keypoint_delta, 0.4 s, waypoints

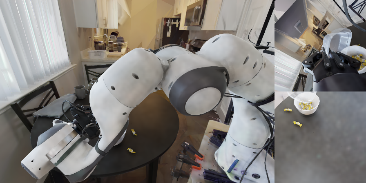R -181 366 575, 36 -3 93, 57 80 -19, 17. Camera 594, 1 42 91, 100 -2 0

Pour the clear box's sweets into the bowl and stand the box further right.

R527402572548580479520578465
